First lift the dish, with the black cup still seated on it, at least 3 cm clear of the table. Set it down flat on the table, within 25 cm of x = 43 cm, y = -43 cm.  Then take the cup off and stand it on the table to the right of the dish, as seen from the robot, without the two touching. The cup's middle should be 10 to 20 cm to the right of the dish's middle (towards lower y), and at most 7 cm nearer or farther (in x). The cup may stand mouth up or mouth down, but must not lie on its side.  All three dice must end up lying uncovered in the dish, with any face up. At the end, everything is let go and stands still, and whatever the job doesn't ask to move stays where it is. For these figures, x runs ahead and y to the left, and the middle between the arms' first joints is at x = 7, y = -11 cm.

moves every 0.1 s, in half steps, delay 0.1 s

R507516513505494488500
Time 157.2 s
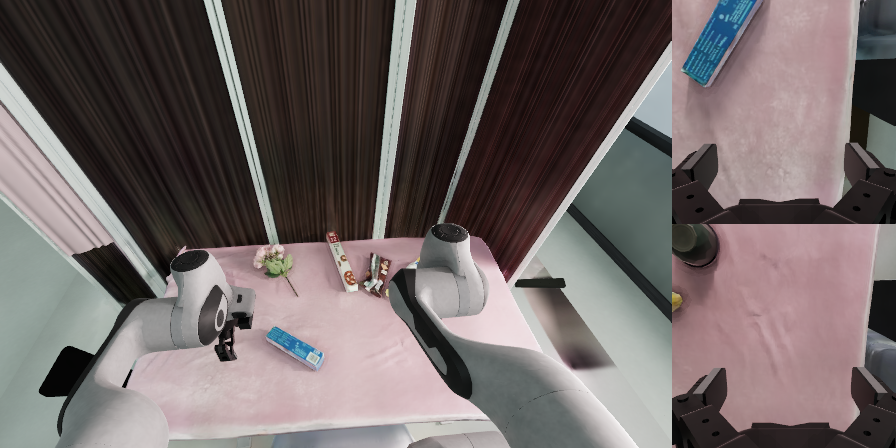C545 R554695350501600498507498400085e561610233 L428699337502600496508495400085e437610222

R514534523510486475500
R521560536515480465500
R525584540515480461500
R523580534511484469500
R525586532509486469500
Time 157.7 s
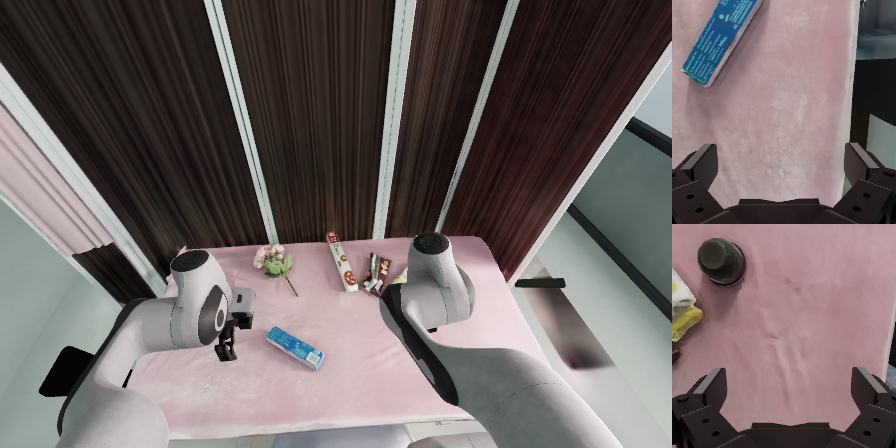C545 R556701355515599507517504402085e559609235 L428699337502600496508495400085e437610222

R527588537511486469500
R523578532510488473500
R519586530511486471500
R519590532511484469500
R516580527510488473500
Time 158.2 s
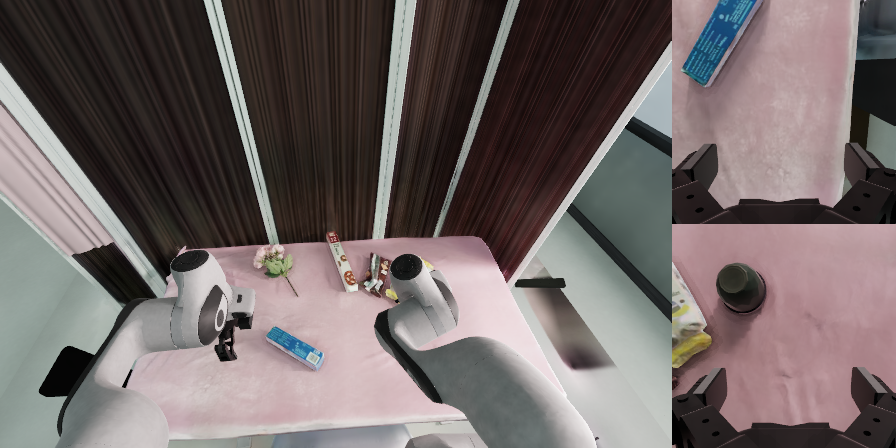C545 R560714361532593517528508404085e555606244 L428699337502600496508495400085e437610222

R512588527510486473500
R511592529512486473500
R510584525510486477500
R506592523508486479500
R506596527510486477500
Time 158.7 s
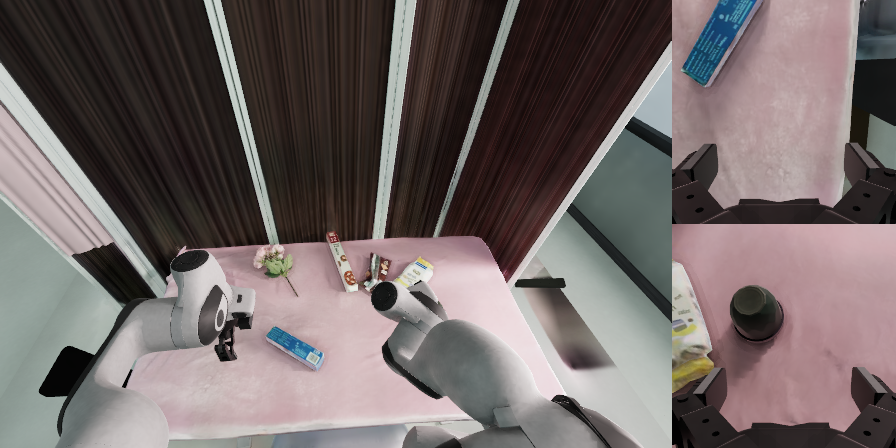C545 R564727367548583528539509408085e549604258 L428699337502600496508495400085e437610222

R504584526510488481500
R499590532510486481500
R501594538510486479500
R501584536510488481500
R499594538510488481500
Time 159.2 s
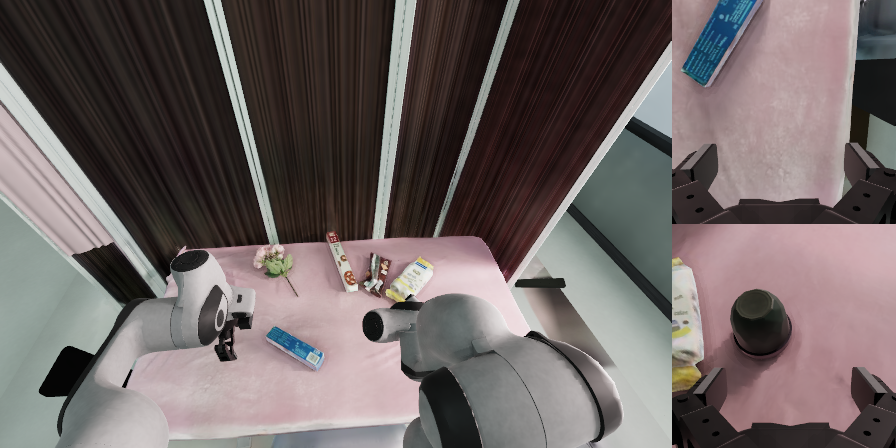C545 R567740369558571540550507414085e551604278 L428699337502600496508495400085e437610222

R501596538512488479500
R499590536512488481500
R495588530510488481500
R494580528510488483500
R496570526509490485500
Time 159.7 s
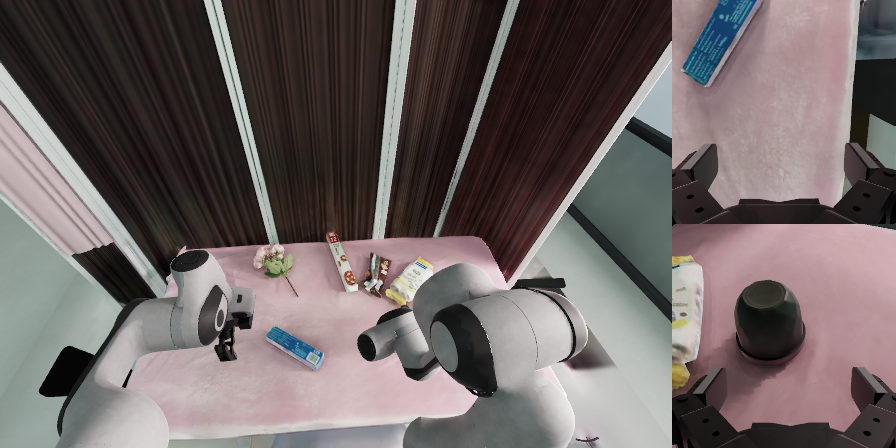C545 R569751374564560549558505418085e559609299 L428699337502600496508495400085e437610222

R498562522507492487500
R498552518507494489500
R499542516507492489500
R499536514509492487500
R501534512509490487500
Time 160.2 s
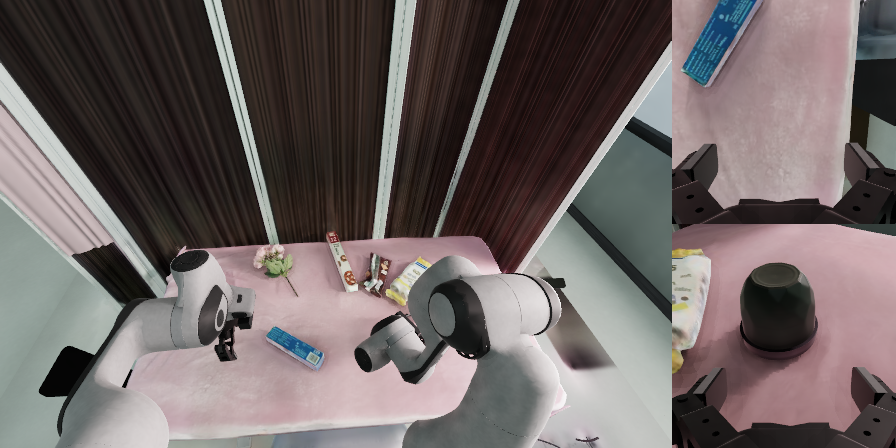C545 R570760377567550555563502422085e563618315 L428699337502600496508495400085e437610222

R501534512509490487500
R501534510509490487500
R499530510507492489500
R497524508505494492500
R495518508504496496500
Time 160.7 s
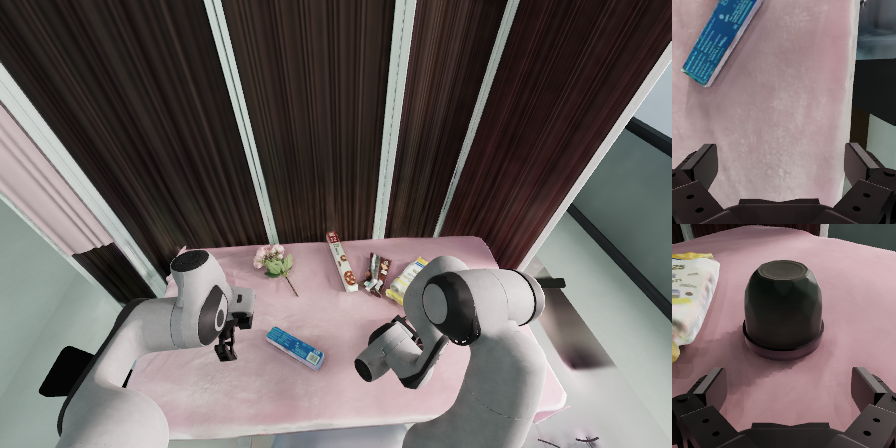C545 R571763378568542560567499426085e563623322 L428699337502600496508495400085e437610222

R495514508
R497510506
R498510504
R498510502
R498510502
